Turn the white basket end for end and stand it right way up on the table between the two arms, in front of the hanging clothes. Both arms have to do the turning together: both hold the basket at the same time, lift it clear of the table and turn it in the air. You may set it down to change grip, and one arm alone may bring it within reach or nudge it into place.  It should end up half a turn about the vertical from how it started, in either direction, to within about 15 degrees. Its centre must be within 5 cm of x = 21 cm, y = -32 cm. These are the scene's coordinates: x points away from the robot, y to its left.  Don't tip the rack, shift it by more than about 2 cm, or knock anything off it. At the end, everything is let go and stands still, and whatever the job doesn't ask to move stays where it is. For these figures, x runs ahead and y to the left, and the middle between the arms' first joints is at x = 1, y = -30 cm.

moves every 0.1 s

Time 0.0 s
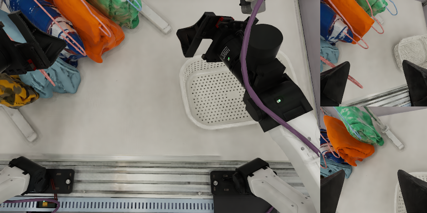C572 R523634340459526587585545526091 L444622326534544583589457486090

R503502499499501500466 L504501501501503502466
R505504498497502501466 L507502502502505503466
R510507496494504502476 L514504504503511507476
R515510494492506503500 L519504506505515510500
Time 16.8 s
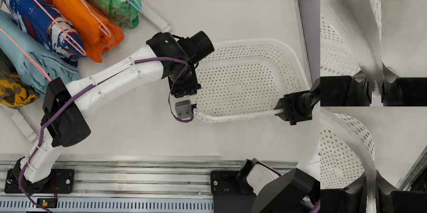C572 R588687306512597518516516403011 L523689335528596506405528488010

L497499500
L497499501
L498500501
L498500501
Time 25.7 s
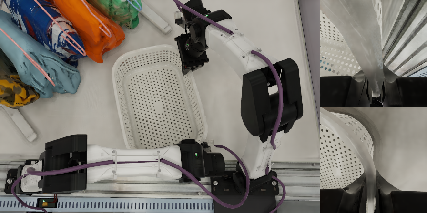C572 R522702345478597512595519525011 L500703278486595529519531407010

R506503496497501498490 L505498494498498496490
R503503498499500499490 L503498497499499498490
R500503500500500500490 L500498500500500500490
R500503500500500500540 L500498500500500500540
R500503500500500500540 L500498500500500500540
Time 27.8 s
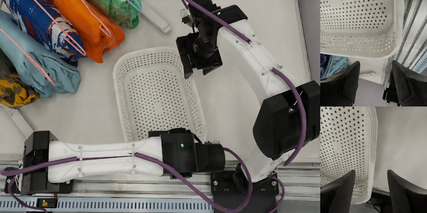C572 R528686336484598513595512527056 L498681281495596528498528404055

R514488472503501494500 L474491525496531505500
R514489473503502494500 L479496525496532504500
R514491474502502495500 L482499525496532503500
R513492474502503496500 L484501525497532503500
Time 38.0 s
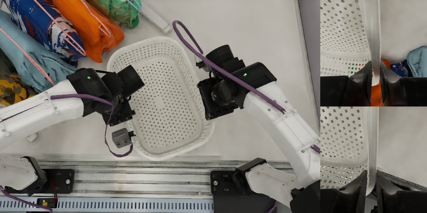C572 R536687305481597514594514532016 L473688318509598517406514468012

R501501519499472501490 L496500462498472498490
R500501518498472502490 L497500461498471498490
R497501518498472501490 L499501462497471498490
R496501517497472501490 L501501462497472498490
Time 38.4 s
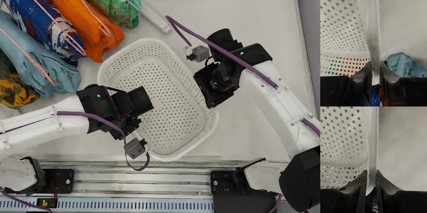C572 R537687314477597508580514559016 L472688308503598522420515442012

R495501516497472501490 L503501464496472498490
R495502515497473501490 L506501465496472498490
R494502514496473500490 L509499466496472498490
R492501513496473500490 L510498467496472498490
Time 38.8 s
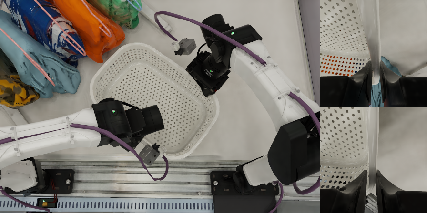C572 R535687322476597503563514576016 L474688300498597523436517425012

R490501513496473499490 L511497468496472498490
R488502511495473499490 L511496469496473499490
R486503509495473498490 L511495471497473499490
R484503508495473497490 L511495472497473499490
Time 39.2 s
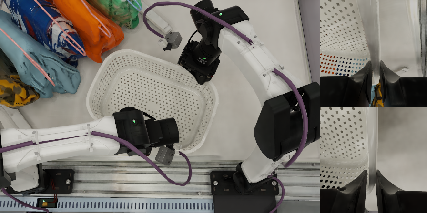C572 R530687332474597496537514592016 L478689292493597522462518409012

R483503506495473497490 L512495473497473499490
R483503504495473496490 L513494475497473500490
R482504502495473496490 L514493477497474500490
R482504500494474495490 L514493478496474500490
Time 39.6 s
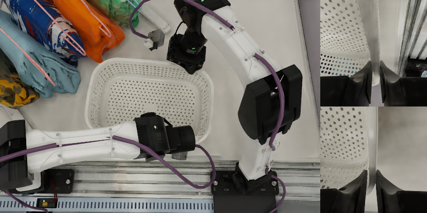C572 R522687339476596490511513599016 L484689287488597521489519403012

R482506497494476495490 L512494480496476500490
R484508495494478494490 L510495482496478500490
R491514490494483494490 L505501486497484501490
R496520488494487493490 L502507489497489502490
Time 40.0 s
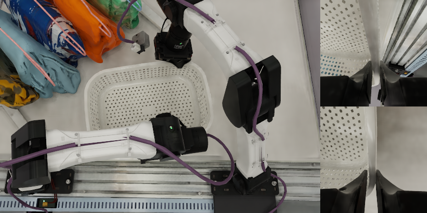C572 R514688343477596486489511599015 L489691283486598517511518402012

R503524486494492493490 L497511492497494503490
R508525487494496492490 L495512495498497503490
R511525486494498492490 L493511495498500503490
R512525485494500492490 L491511496497502504490
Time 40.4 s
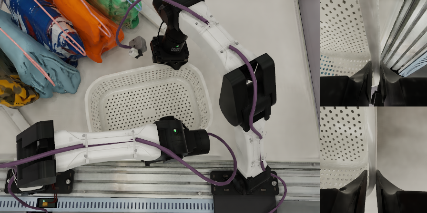C572 R513692343477596485484511598015 L491695282487598516517518403012

R513521484494500492490 L489507496497502504490
R513520484494500492490 L489506497497502505490
R513519485494500492490 L489506497498503505490
R513520485494501491490 L488507497498503505490
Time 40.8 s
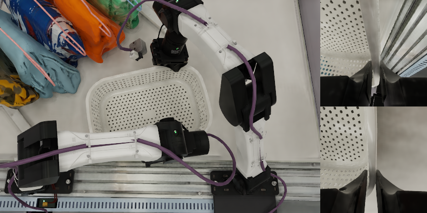C572 R513695343477596485483512598015 L491698282488598516518518403012

R513521485494501491490 L488509497498503505490
R513520484494501491490 L487507497498503505490
R513517484494501491490 L487504498497503506490
R514515484494501491490 L487502498497503506490
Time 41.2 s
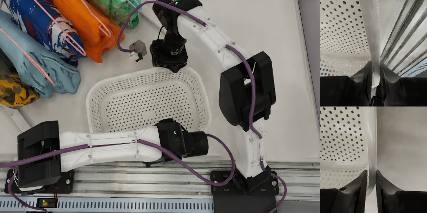C572 R512696343476596484483512598015 L491699282488598516518518403012

R515514484494501490490 L487502497497503506490
R515514484494501490490 L487502497497504506490
R516514484494501490490 L487501497497504506490
R515512485495501491490 L488501497498504506490
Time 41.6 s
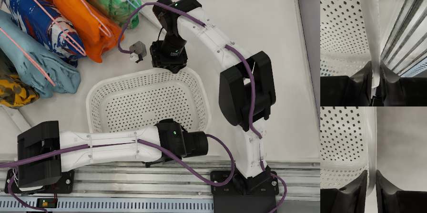C572 R512698343476596484483512598015 L491700281488598515518517403012

R514509486495501491490 L488501498498503505490
R514505488495501491490 L488500499499503505490
R512502490496501492490 L489500500499502505490
R512501490496501493490 L489500500499502505490
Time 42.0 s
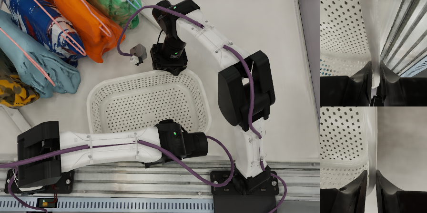C572 R513700342479596484483513598015 L491700281488598515516517403012

R511500490496501494490 L489500500499501505490
R510500491496501495490 L489500500500501505490
R509500491496501496490 L489500500500501505490
R508499492496501497490 L489500501500500505490
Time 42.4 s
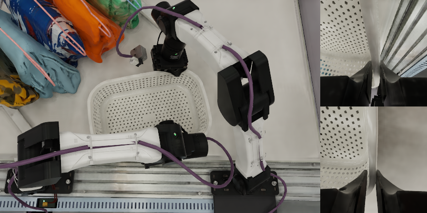C572 R514700341482597483484514598015 L491700281488598515514516402012

R506499493497500498490 L489500501500500504490
R504499494497500499490 L489500502500499504490
R504499495 L489500502500499504490
R503499496 L490500502500498504490
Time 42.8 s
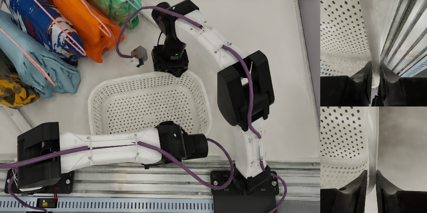C572 R515700341483597482485515598016 L491700280488598515513516402012

R503499496 L490500502500498504490
R503499496 L490500502500498504490
R503499496 L490500502500498504490
R502499496 L490500502500498504490
R502499496 L490500502500498504490
R502499496 L490500502500498504490
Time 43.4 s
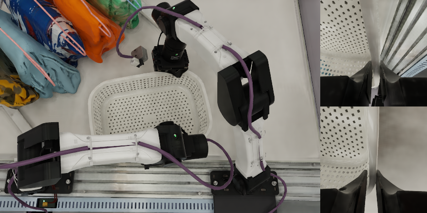C572 R515700341483597482485516598016 L491700280488598515513516402012

R502499496 L490500503500498504490
R502499497 L490500503500498504490
R501499497 L490500503500498504490
R501499497 L490500503500498504490
R501499497 L490500503500498504490
R501499497 L490500503500498504490
R501499497 L490500503500498504490
R501499497 L490500503500498504490
R501499497 L490500503500498504490
R501499497 L490500503500498504490
R500499497 L490500503500498504490
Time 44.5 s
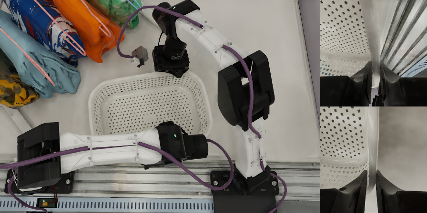C572 R515700340483597481485516598016 L491700280488598515513516402012

R500499497 L490500503500498504490
R501499497 L490500503500498504490
R501499497 L490500503500498504490
R501500498 L490500503500498504490
R500499497 L490500503500498504490
R501500498 L490500503500498504490
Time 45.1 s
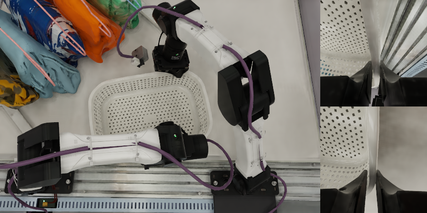C572 R515700340483597481485516598016 L491700280488598515513516402012

R501500498 L490500503500498504490
R500499499 L495500501500499502490
R500499500500500500490 L500500500500500500490
R500499500500500500540 L500500500500500500540
R500500500500500500540 L499500500500500500540
R498500503502501500536 L499500500500499500539
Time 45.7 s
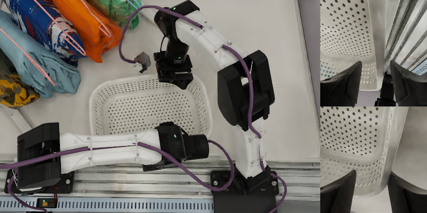C572 R518699333487594469482528594054 L493700281491598516510517402050

R491501523511503503500 L494499497499497502508
R487503532515504504500 L491498496498496503500
R487503533515504504500 L490497495498495504500
R487503533515504504500 L490497495498495504500
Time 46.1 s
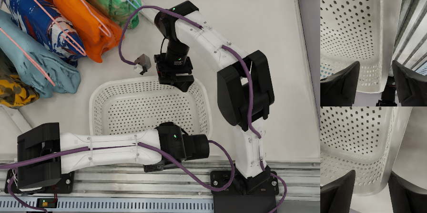C572 R518699332487594468483529594055 L493700281491598517509518402056

R488503532514503504500 L491498496498496503500
R491489531513502504500 L490484495498495505500
R494474529511501504500 L489471495498495506500
R499458528508501504500 L496453493498496504500
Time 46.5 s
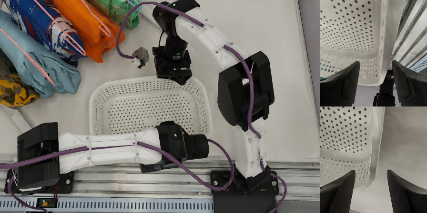C572 R516695338485596477484520597055 L491696281486598516512518402056

R505450521504500502500 L503443492499497502500
R506456525506500503500 L504447490
R504468530508500504500 L502457488498499502500
R503486523506499503500 L497476489498500504500
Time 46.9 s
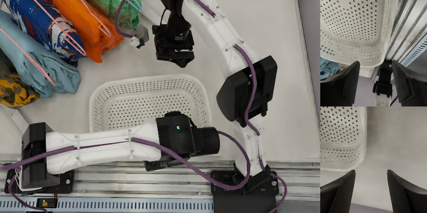C572 R515679345480597486485512598055 L494681281489598517516518403056

R502498517503498501500 L495488490498500504500
R502505511 L496496492498500503500
R502506511 L500498494
R502505510 L503498494
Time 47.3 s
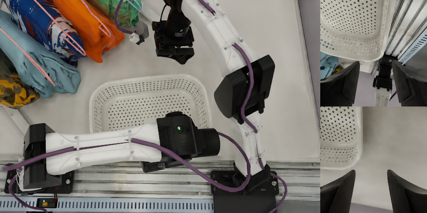C572 R515679346480597486485512598055 L492679280485598516515518403056

R502503509502498501500 L504499495
R502502509502499501500 L504499495
R501502508 L502499496
R500502506 L501499498
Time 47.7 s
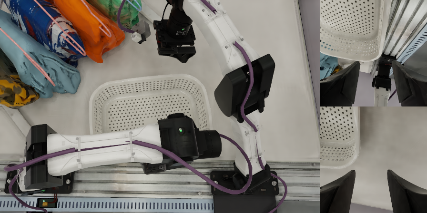C572 R517679348481597486484511598055 L493679278485598515515517403056

R498501504
R498500503
R498500502
R498500502
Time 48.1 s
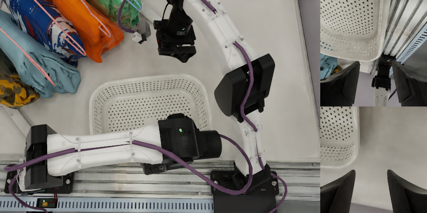C572 R517679348481597486484511598055 L493679278486598515515517403056

hold
hold
hold
hold
hold
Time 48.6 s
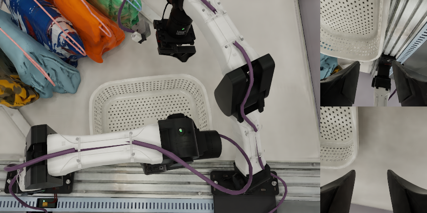C572 R516679348480597486484510598055 L493679278486598515515517403056

hold
hold
hold
hold
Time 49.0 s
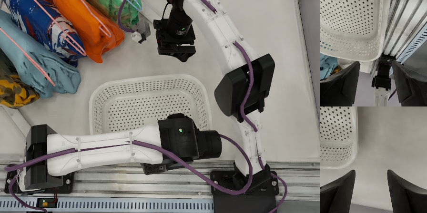C572 R516679349480597487484510598055 L493679278486598515515517403056

hold
hold
hold
hold
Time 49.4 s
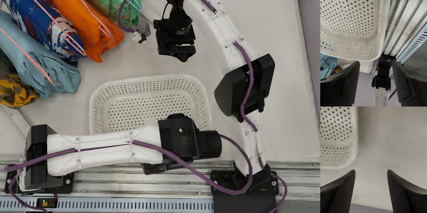C572 R516679349480597487484510598055 L493679278486598515515517403056

hold
hold
hold
hold
